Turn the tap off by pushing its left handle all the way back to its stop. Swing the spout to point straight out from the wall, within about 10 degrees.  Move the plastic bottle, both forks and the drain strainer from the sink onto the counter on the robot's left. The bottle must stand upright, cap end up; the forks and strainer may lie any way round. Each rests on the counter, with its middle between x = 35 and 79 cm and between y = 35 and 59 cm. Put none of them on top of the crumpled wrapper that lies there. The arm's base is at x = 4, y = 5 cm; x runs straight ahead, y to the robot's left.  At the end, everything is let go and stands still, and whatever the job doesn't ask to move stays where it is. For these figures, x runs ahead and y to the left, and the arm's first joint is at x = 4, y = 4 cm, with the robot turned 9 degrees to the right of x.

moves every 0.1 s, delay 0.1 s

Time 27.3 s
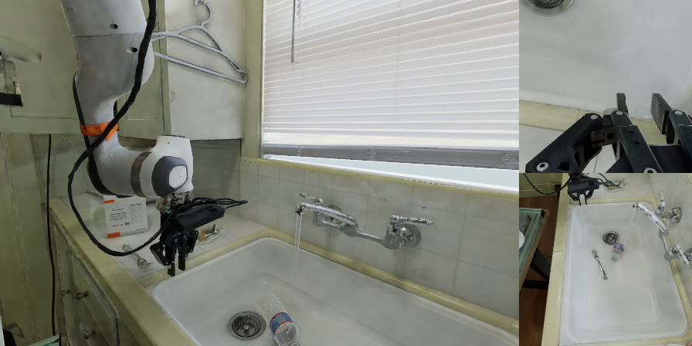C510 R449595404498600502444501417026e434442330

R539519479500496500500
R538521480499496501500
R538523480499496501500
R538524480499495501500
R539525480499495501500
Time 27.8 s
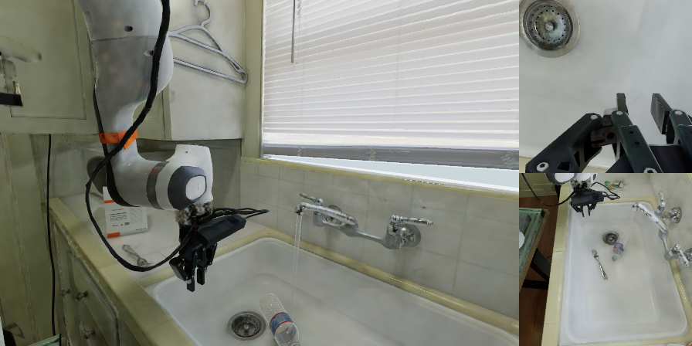C510 R462600396499600501445501416026e439443330

R539525480499495500500
R539525480499495500500
R539525481499495500500
R540526482498495500500
R541526483498495500500
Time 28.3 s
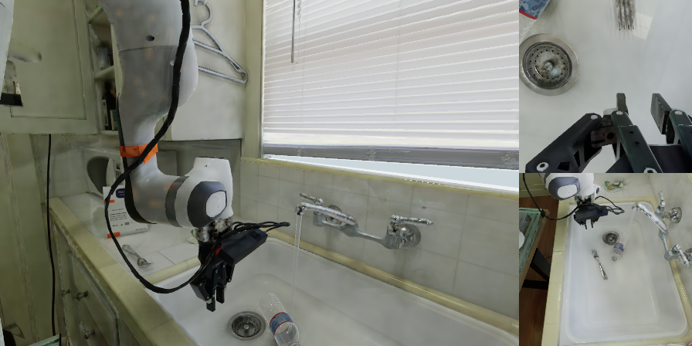C510 R478606385502600499448500415026e447447331

R542527484498494500500
R542528483498494500500
R543529482498494499500
R543530482498494499500
R542530481498494499500
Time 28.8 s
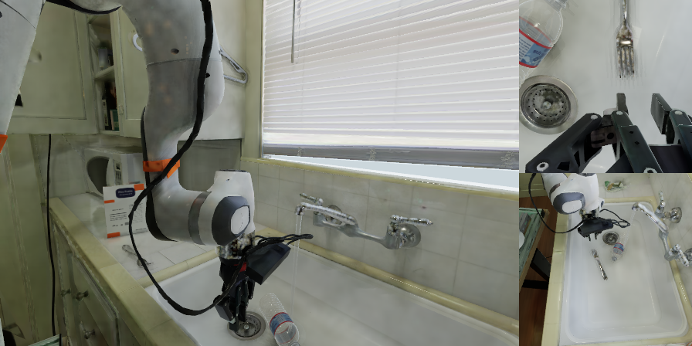C510 R490612378504600497451499413026e454450333

R540529483498494500500
R536528485498495500500
R532525487498495500500
R523521492498495500500
R519519494499496500500
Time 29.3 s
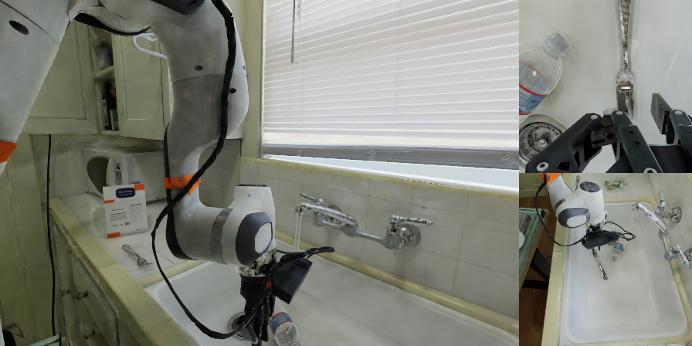C510 R503618371507600494453498412026e461455335

R517517495499496500500
R516517494499496501500
R515516494499496501500
R515516495499496501500
R514515494499496501500
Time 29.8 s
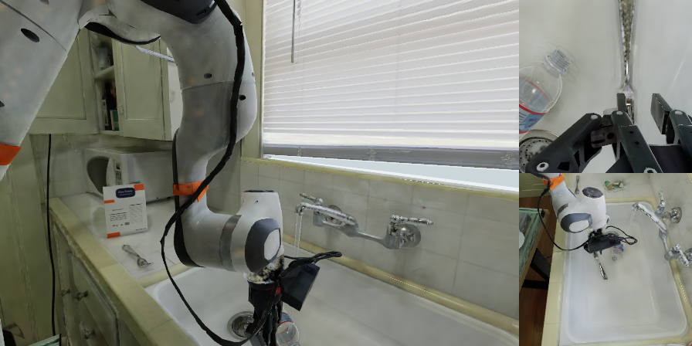C510 R507620370507599493454497411026e463457336

R514515494499496501500
R513515494499496501500
R511514495499497501500
R509513497500497501500
R507512498500497501500
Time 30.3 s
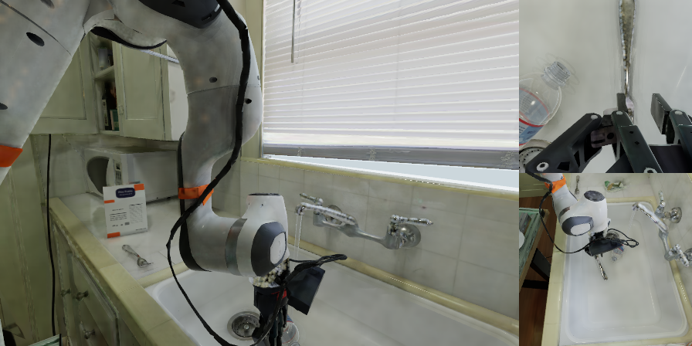C510 R510621368508599492455497411026e465459337

R506512498500497501500
R505511498500497501500
R505511498500497501500
R505510498
R504508499
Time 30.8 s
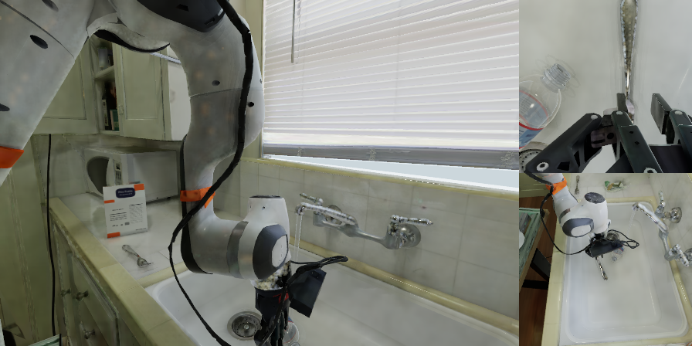C510 R511623368508599493456497410026e466460337

R502505500
R500501501
R498499502
R498497502
R498497502
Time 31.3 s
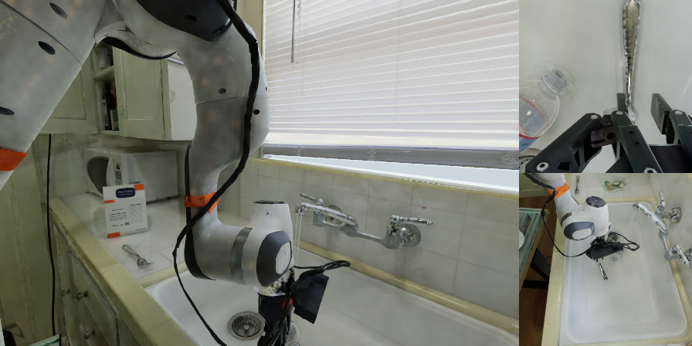C510 R512625367507599493457497410026e468462338

R498497501
R498498500
R499498500
R499498499
R499498499
R499498499
R499509498500499500500
R500518496
R500526496499498500500
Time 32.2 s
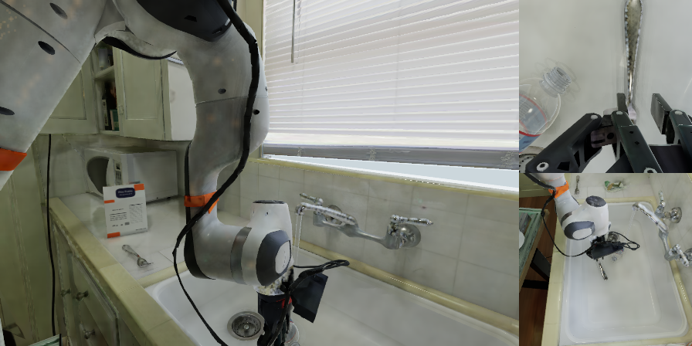C510 R511625368507599493458497409026e468462338

R501526495
R503527496
R505525499
R506523500
R506521500
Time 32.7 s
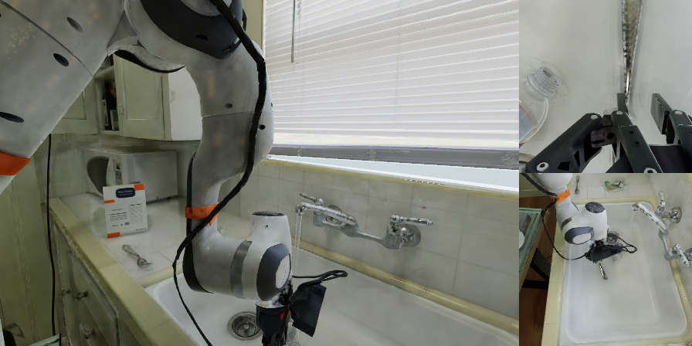C510 R510632366506600493460496409026e471466340

R506520500
R506519500
R505518500
R505518500
R505515500
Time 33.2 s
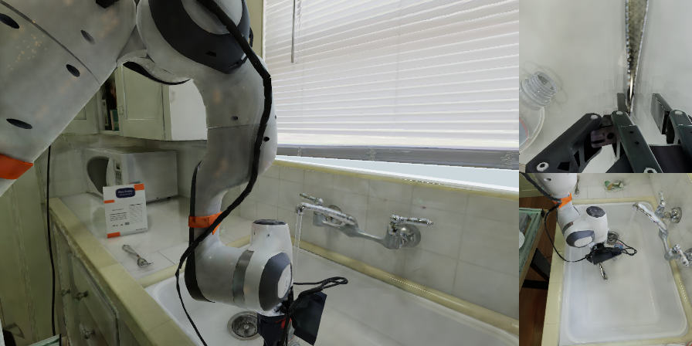C510 R511635366506600493460496408026e473470342

R505512500
R504510499
R504508499
R504508499
R503507500
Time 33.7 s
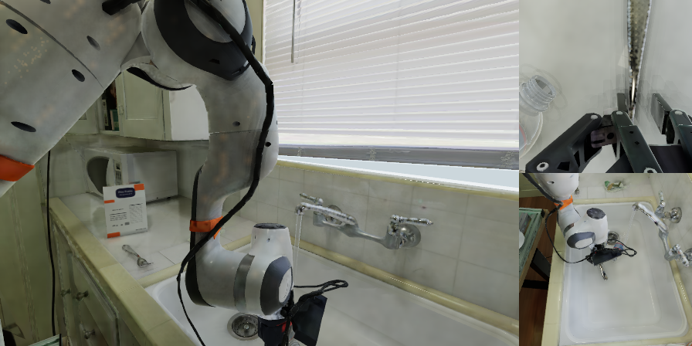C510 R511637366507599493460496409026e473472344

R502506500
R501503500
hold
hold
hold
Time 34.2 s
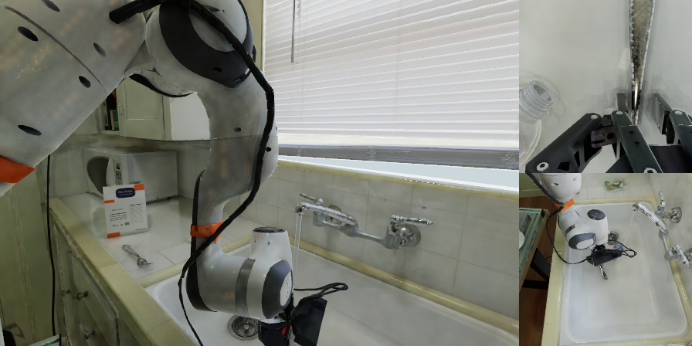C510 R512639366508599492459496409026e473473345

hold
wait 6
R499498500501500500474
R499499500501500500474
R499499499500500501478
R499499498500500501487
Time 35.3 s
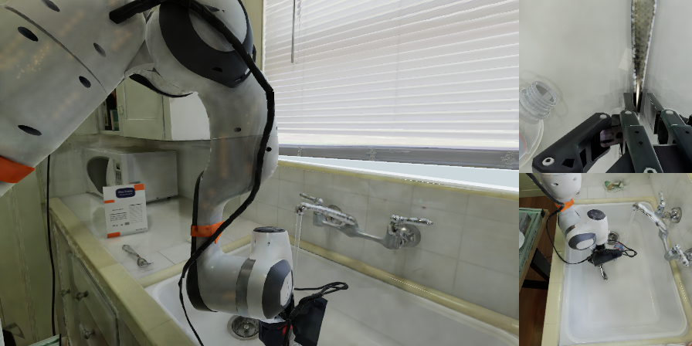C510 R512639367508599493460496409008e474473345

R499499498500500501492
R498499499500500501493
R497499500500499501493
R497499501
R498499501
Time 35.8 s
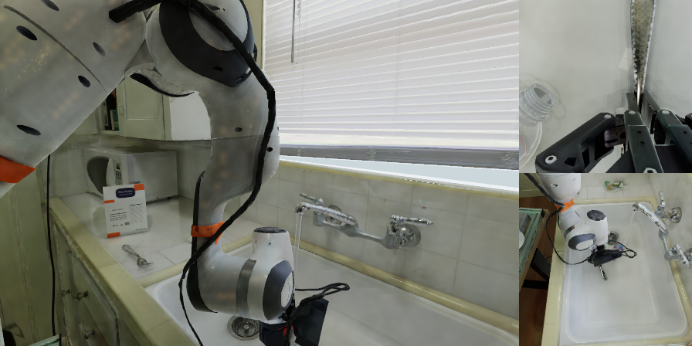C510 R512639366507599493459497409008e474473345

hold
hold
hold
hold
hold
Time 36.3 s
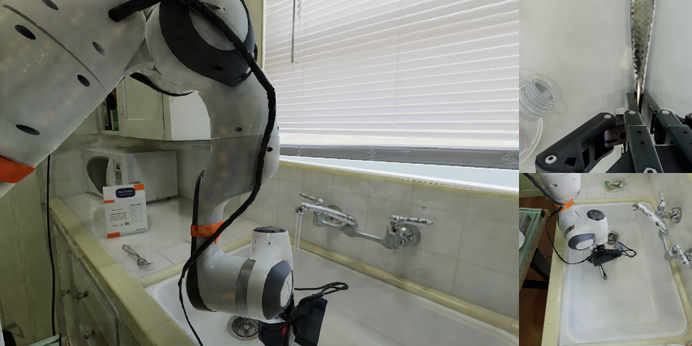C510 R512639367507600493460497408008e474473344

hold
hold
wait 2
R500496500
R499492501
R498484501
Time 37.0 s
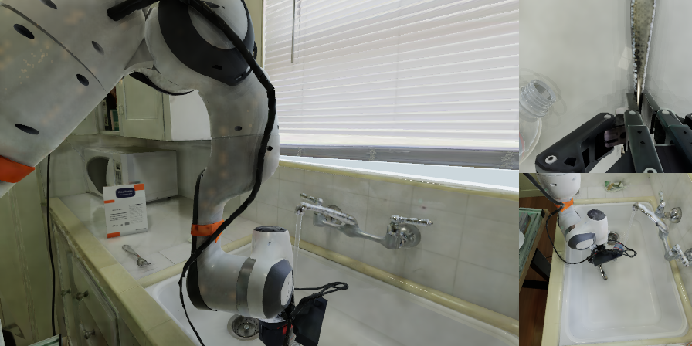C510 R512638366507599493460496408008e474472344

R497477502
R492469505500501499493
R486463509501502499493
R475460516501504499493
R465460521502506499493
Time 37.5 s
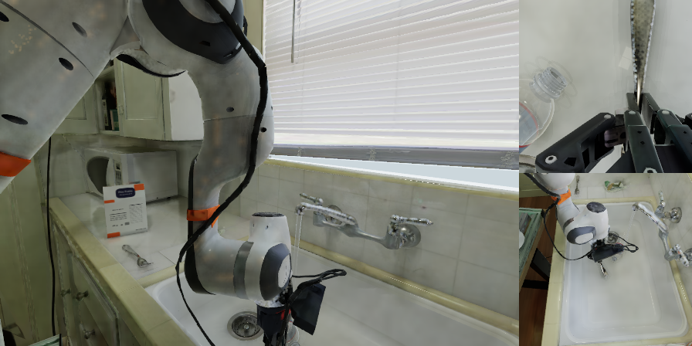C510 R510629369508599493461497408008e468464341

R456458527502508499493
R451457531502509498493
R448456534502510498493
R448454534502510498493
R449454534503511498493
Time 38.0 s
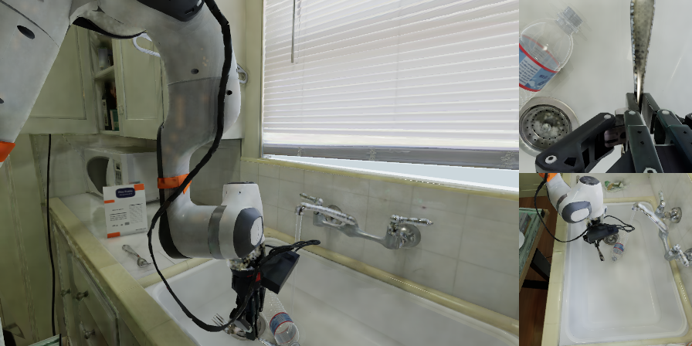C510 R495616379509599495456499410008e457454338

R450454533503511498493
R451454532503511498493
R451453533503510498493
R451452533503510498493
R451452533504510498493
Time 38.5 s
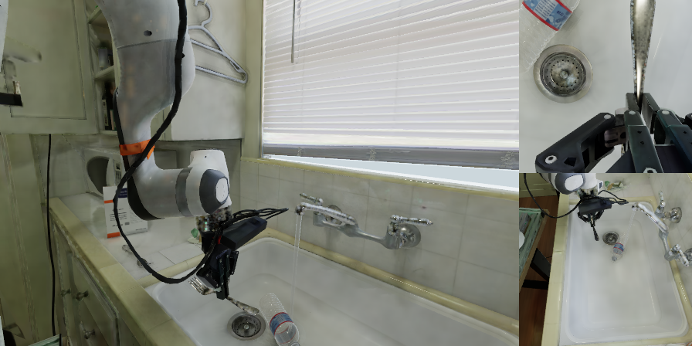C510 R477600392510599496449502414008e441445331

R452450531504510498493
R453448530504509499493
R455453528503508499493
R457458528503508500493
R459471530503507500493
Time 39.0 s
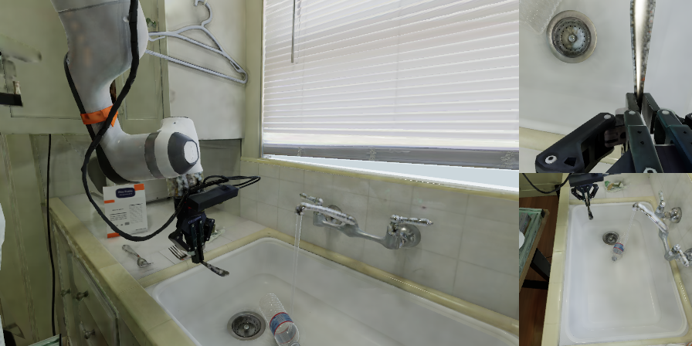C510 R459581403513599498443506418008e428439321

R459483533503507500493
R459494535503507501493
R459501537503507501493
R459506539502507501493
R459511541502507501493
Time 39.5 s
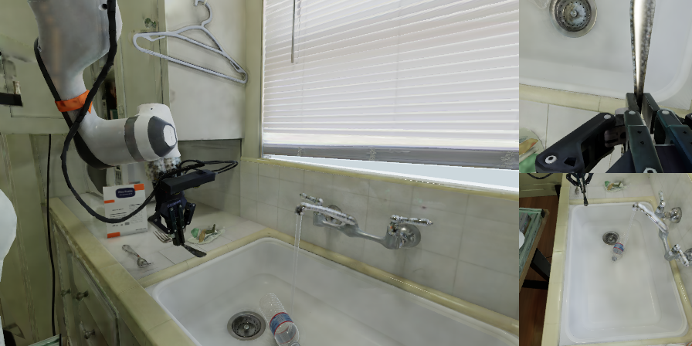C510 R445576411515599500439509421008e424438320

R460514543502507501493
R461517544502506501493
R461518544501506501493
R461518544501506501493
R460518544501506501493
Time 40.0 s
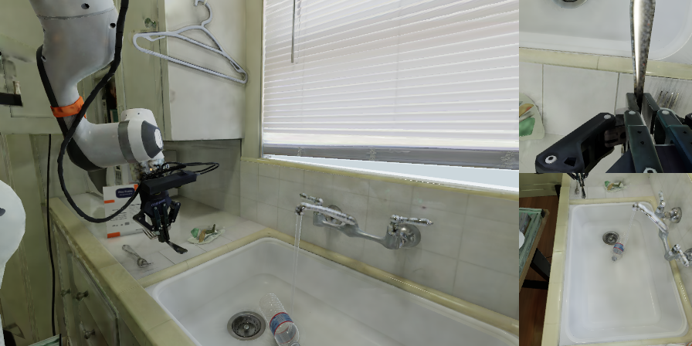C510 R433579420515599501437510423008e425441328

R460519544502506500493
R470516535501506500493
R472518532501506501493
R475518529501505501493
R476519529501505501493
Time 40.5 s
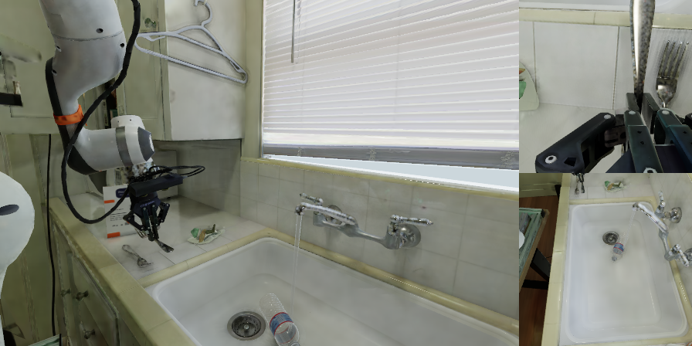C510 R421583430516599501434511426008e426445338

R480516524501504500493
R484518520501504500493
R488520517501504500493
R490520515501503501493
R491520514501503501493
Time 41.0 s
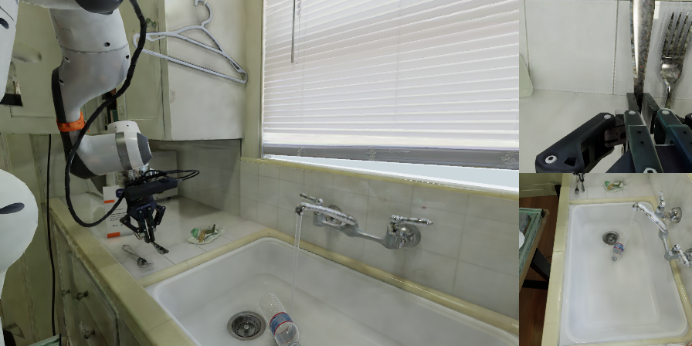C510 R418587433516599501433512427008e426448343

R491519515501503501493
R491519515502503501493
R491519515502503501493
R491519515502503501493
R492516515503503501493
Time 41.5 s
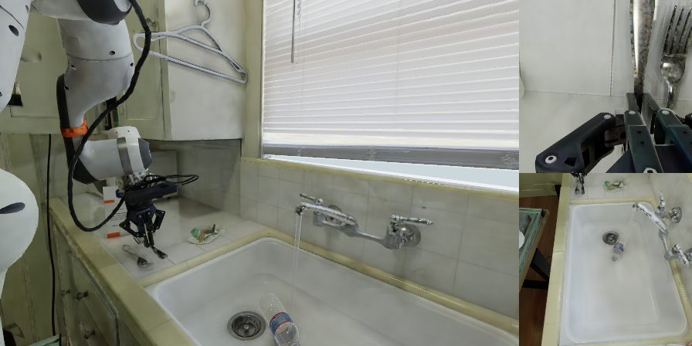C510 R417590433516599500433511427008e427449346

R493513515503503501493
R493511515503503501493
R493510515503502501493
R493510514503502501493
R493510513503502501493
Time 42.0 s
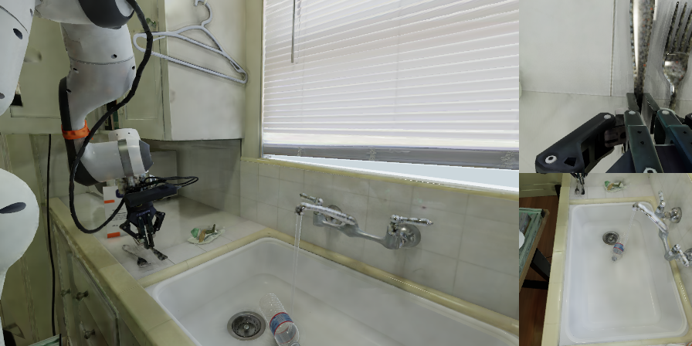C510 R417591434516599500432511427008e427450348

R494509511502502501493
R496507508
R498504505
R500501503
hold
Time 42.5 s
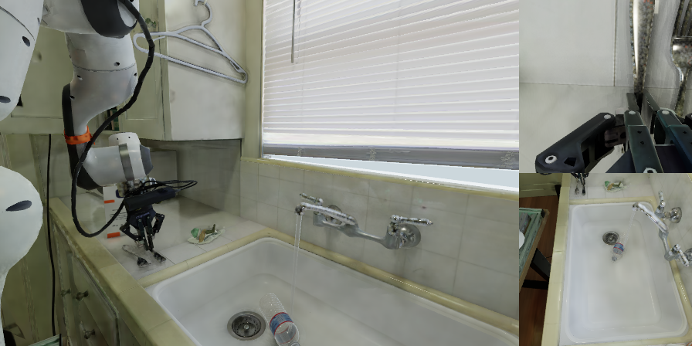C510 R415594437515599501431511429008e427452350

R500498499
R500498498
R500498498
R500498498
R500498498
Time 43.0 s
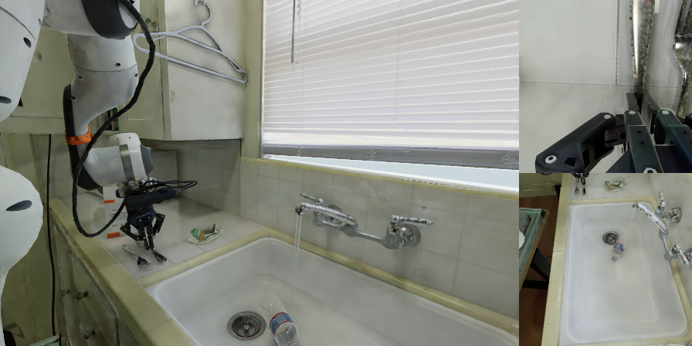C510 R415594438515599501431512429008e427452351

R500498498
R500498498
R500498498
R500498498
R500498498
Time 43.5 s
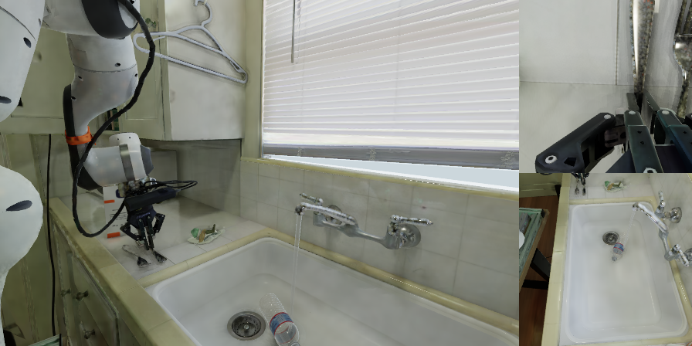C510 R415594438515599501431512429008e427452351

R500498498500500500519
R500498497500500500519
R500499497500500500517
R500499497500500500508
R499496498
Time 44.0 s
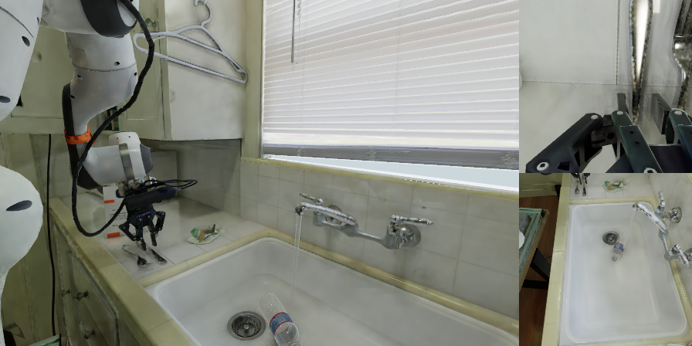C510 R415594437515599502431512429026e427452350

R498492499
R500484498
R503478495500501501500
R515480489500503502508
R527484482501504504508
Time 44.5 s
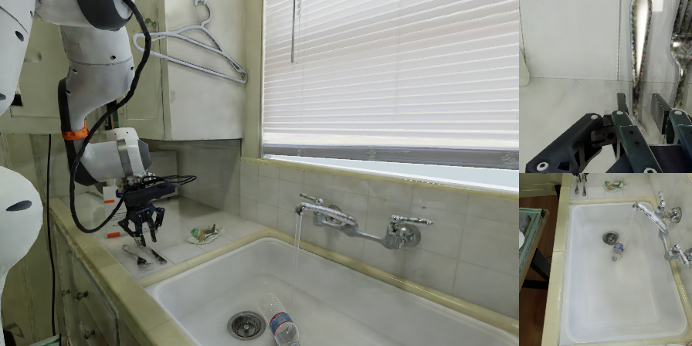C510 R415589438516599504430514430028e427450346

R537492477501505505512
R542498476502505506507
R542502477503505507512
R541503478504505507507
R540504478505506508514
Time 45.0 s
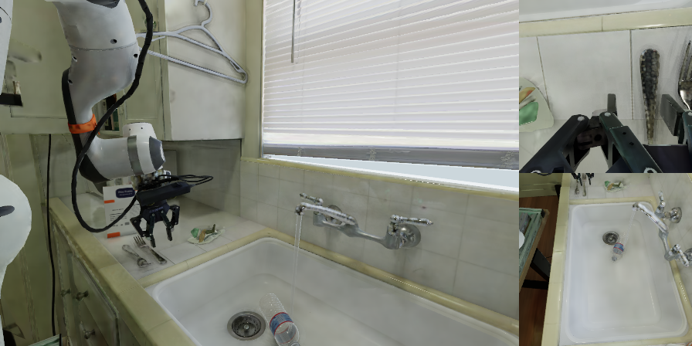C510 R431588430511599505424512436048e430446339

R541504478506506508509
R540505477507508509521
R540507477508509509514
R540510479508509509519
R540512481507508508511
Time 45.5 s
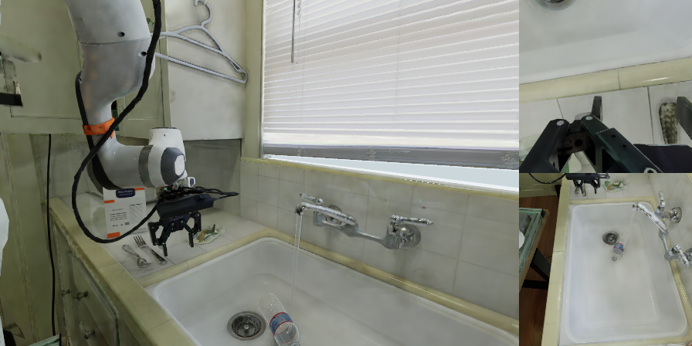C510 R446591421502599512416508446072e434444334

R540514484506507506510
R540515488506505505500
R540518492505504505505
R540521494504503505500
R541523497504503505500
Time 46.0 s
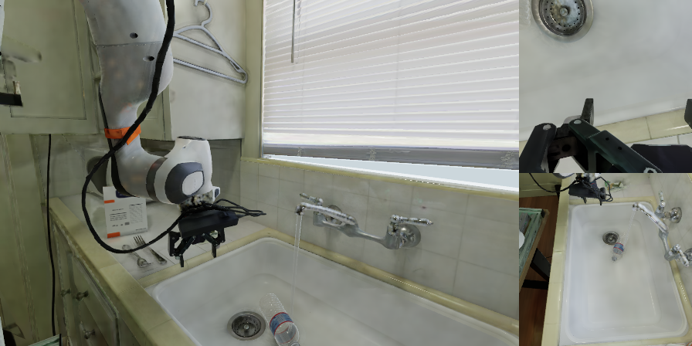C510 R460594414498599517412506453084e440445333

R541523499504502505500
R542523501504502504500
R543523503504502504500
R544523504504502504500
R544524505505502504500
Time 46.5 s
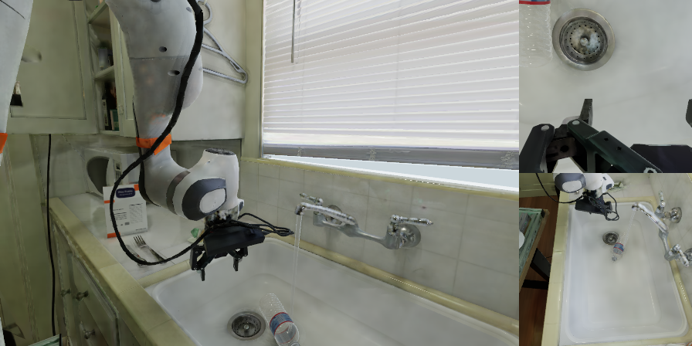C510 R476601408496598519410505457085e450449333

R545524505505502504500
R546525504505502505500
R546525504505502505500
R546525504504502504500
R546525504504502504500
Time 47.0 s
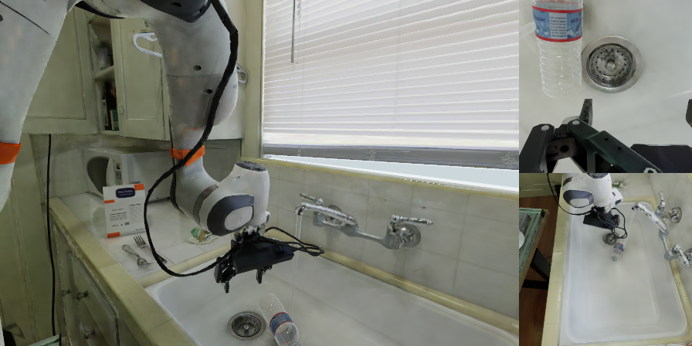C510 R493608405494597522408503461085e463455332

R546525503504502504500
R544525502503501504500
R540524501503501504500
R534522501502500504500
R524517502502499504500
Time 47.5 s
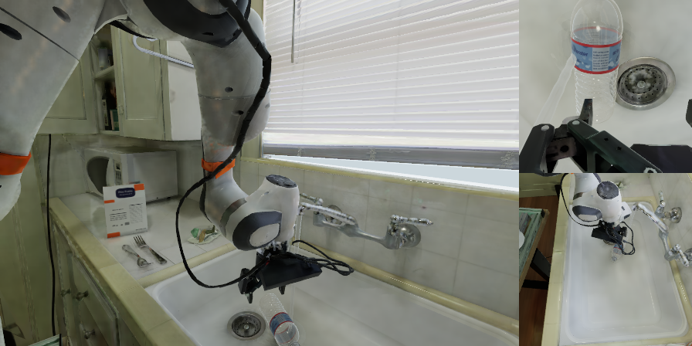C510 R507614403493597525407503464085e473462330

R520515503501499504500
R518514503501499503500
R517513503501499503500
R517513501501499503500
R516513500501499503500
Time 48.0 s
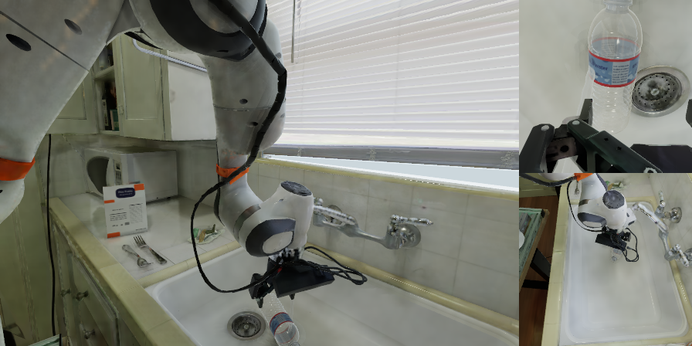C510 R513616403492596526406502465085e477465328

R516512500501499503500
R515512500501499502500
R514512500501498502500
R511511501501498502500
R509510501501498502500
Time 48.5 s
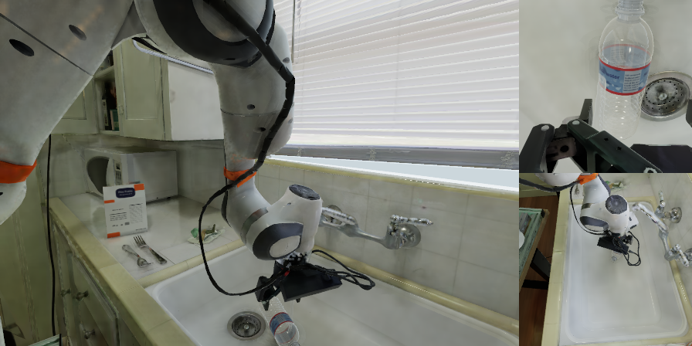C510 R516617402492596527406502466085e479467328

R507510502500498502500
R506509502500498502500
R505508502
R505508501
R505508501
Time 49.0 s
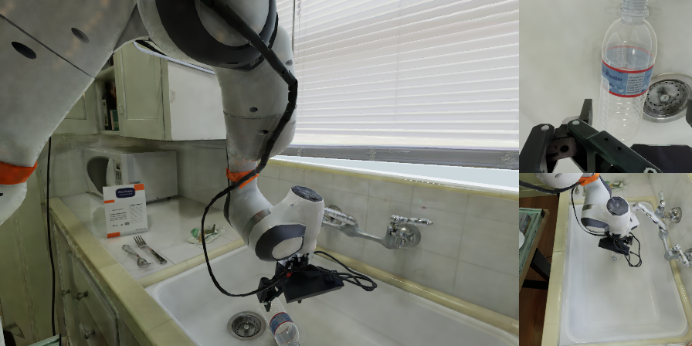C510 R517618402491596527406501465085e480468328

R504506500
R503504500
hold
hold
R499498500
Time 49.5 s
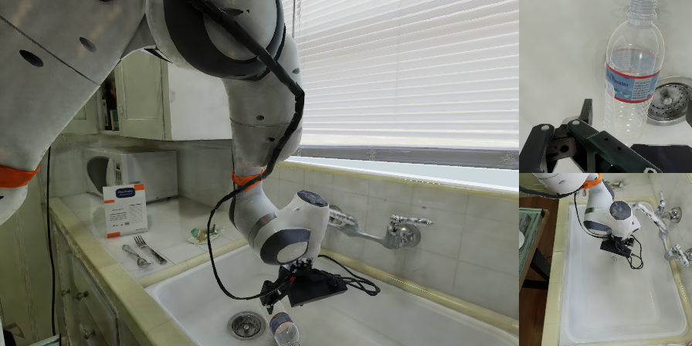C510 R518620403490596527407500464085e482471328

R499498499
R498498499
R498498499
R499498499
R499498499
R499498499
R499498499
R497510503500502500500
R495521506500504500500
R494532509500504500500
R496539512501504500500
R500536513501504499500
R503533514501504499500
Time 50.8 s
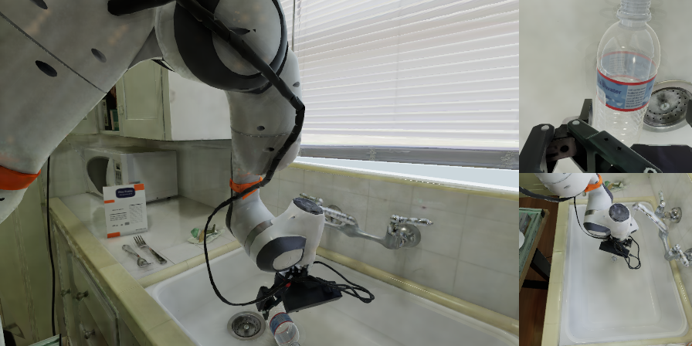C510 R515627404488596526407498464085e483474330

R505529513501504499500
R506525512501504498500
R506522511501504498500
R506520510501503498500
R505519509501503498500
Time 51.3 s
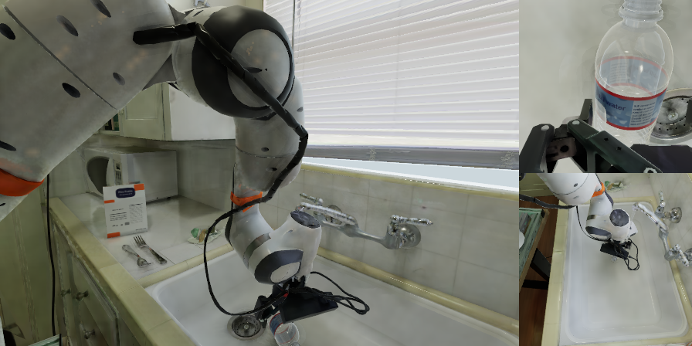C510 R514633405488596526406498465085e486480334

R505518509501503498500
R505518509501503498500
R505516508501504499500
R505514507501504499500
R505511506501504498500
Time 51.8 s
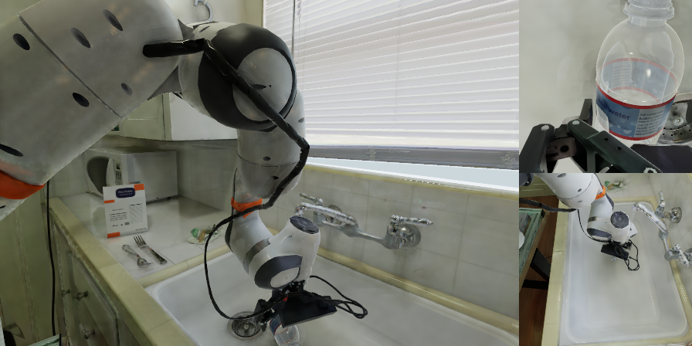C510 R514637407488596526406498465085e487483335

R505510505501503498500
R505509505501503498500
R504509505501503498500
R503508504501503499500
R502506503501502499460
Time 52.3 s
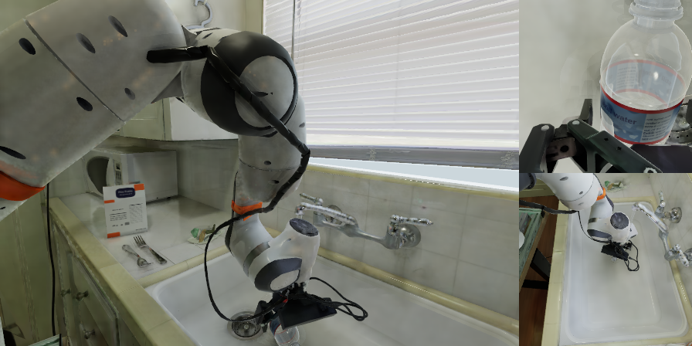C510 R515639408490596527406499467085e487485336

R502504502500501500460
R501501501500500500460
R501499500500500500460
R500498499500500500460
R499499499500500500460
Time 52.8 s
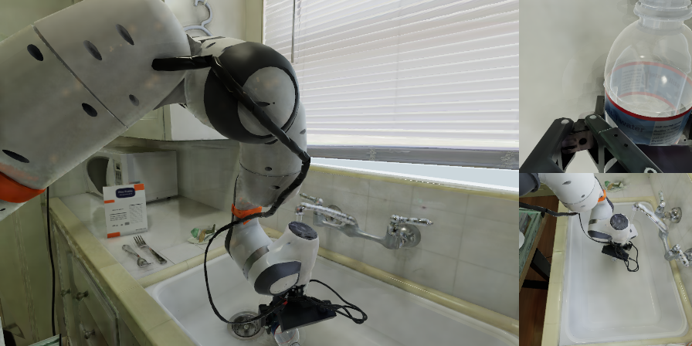C510 R516640408491596528405500468063e488486336

R499499499500500500460
R499499498500500500460
R499499498
R499499498
R499499498
R499499499
R499499499
R499499498
R499499499
R499495497
R499491496
R500482494
R501474492
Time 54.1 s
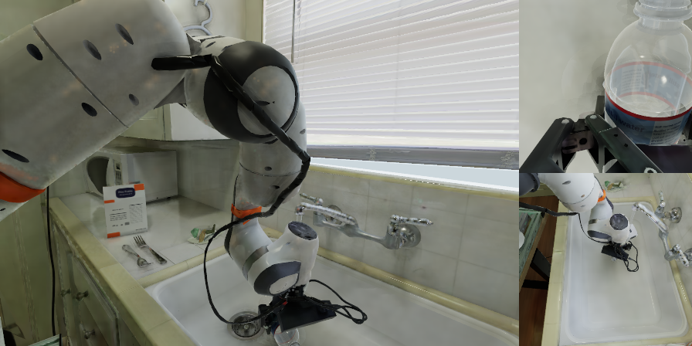C510 R516640408491596528405500468063e487485336

R495463491499501501490
R487455491498503503490
R471450492496505505490
R459448493494507507490
R448444493493510508490
